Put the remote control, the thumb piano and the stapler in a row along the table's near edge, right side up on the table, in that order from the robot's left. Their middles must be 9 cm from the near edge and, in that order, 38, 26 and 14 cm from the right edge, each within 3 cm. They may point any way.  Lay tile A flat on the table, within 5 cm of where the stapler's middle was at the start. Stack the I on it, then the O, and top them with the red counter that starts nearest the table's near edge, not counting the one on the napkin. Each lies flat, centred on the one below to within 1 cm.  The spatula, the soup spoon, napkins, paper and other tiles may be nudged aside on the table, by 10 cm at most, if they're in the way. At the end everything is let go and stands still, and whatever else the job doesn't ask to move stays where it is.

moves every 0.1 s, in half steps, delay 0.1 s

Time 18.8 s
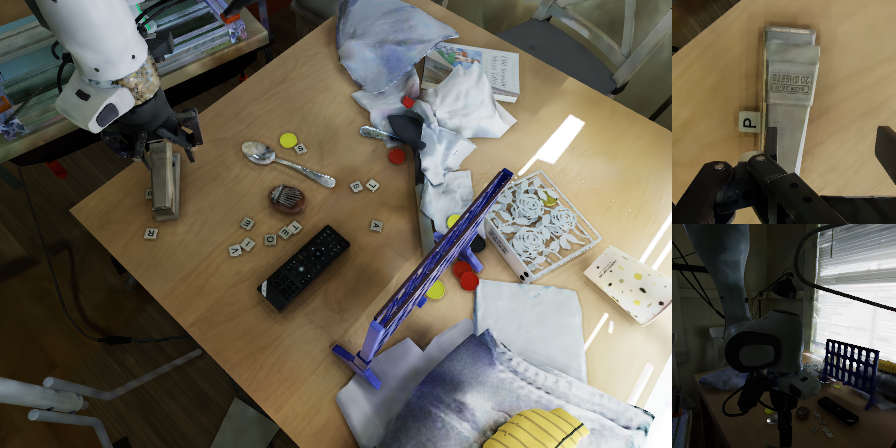C563 R435653359501600500596499527067e402494412

R567486486500456502500
R563494486502462502500
R574500482502458502505
R580504481502454502505
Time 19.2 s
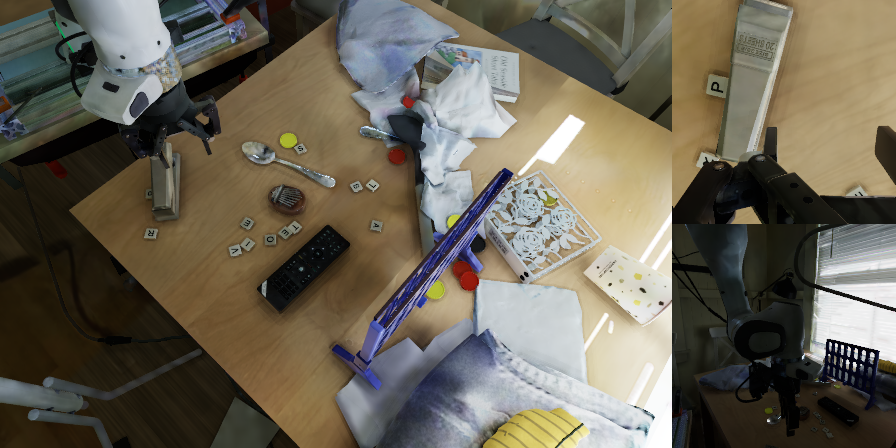C563 R443650358500600499590500543067e403494414

R568508483504460501500
R576510482504458501500
R583512479504454501500
R572512481504460501500
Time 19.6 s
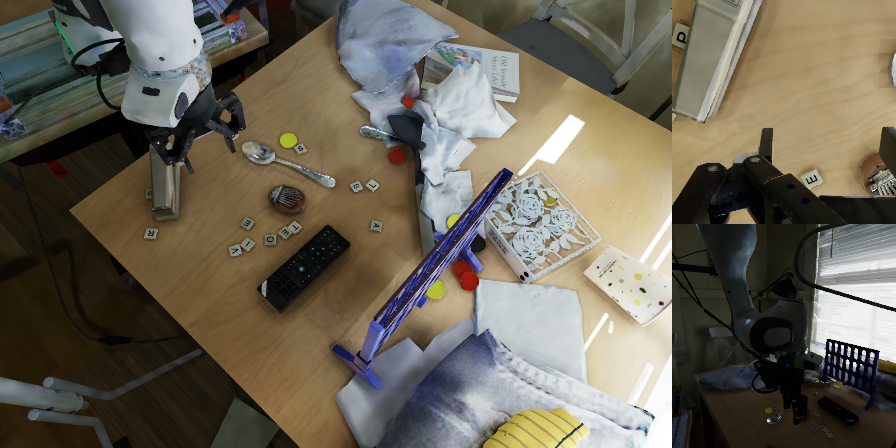C563 R454650356500600498581501559071e405495410

R580512479504458501500
R583512479504454501500
R572512481502460502500
R572512481502462502500
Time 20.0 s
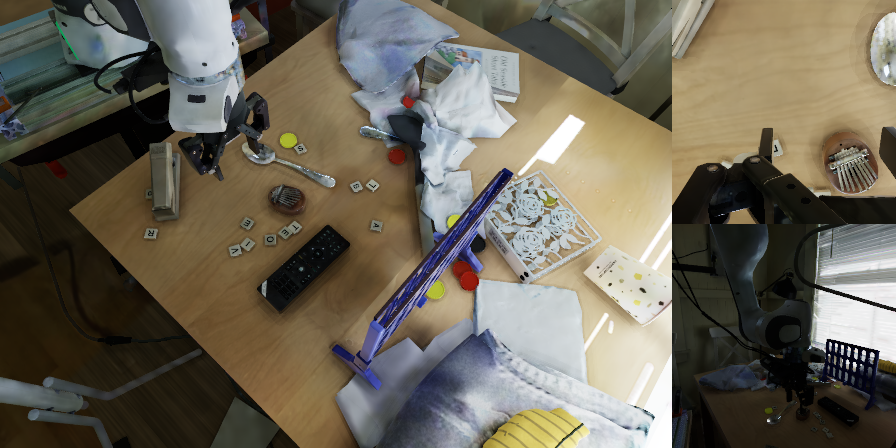C563 R465650354500600499569501573071e407497405

R566512482502464502500
R562512482502464502500
R556512484502468502500
R538512487502476502500
